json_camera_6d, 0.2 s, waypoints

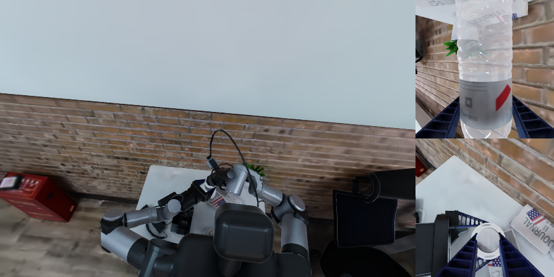R 17 203 1096, -42 7 91, 80 -45 40, 29. L 17 260 1163, 69 -27 67, -68 -57 47, 65. Camera 1265, 3 -65 -76
{"right": {"position": [0.017, 0.203, 1.096], "rotation": [-0.441, -0.888, -0.131, 0.796, -0.454, 0.401], "gripper": 0.029}, "left": {"position": [0.017, 0.260, 1.163], "rotation": [-0.250, 0.778, 0.577, -0.678, -0.566, 0.469], "gripper": 0.065}}

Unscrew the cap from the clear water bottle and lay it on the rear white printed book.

{"right": {"position": [0.018, 0.202, 1.097], "rotation": [-0.519, -0.836, -0.178, 0.697, -0.534, 0.478], "gripper": 0.000}, "left": {"position": [0.016, 0.259, 1.163], "rotation": [-0.281, 0.749, 0.600, -0.561, -0.635, 0.531], "gripper": 0.024}}
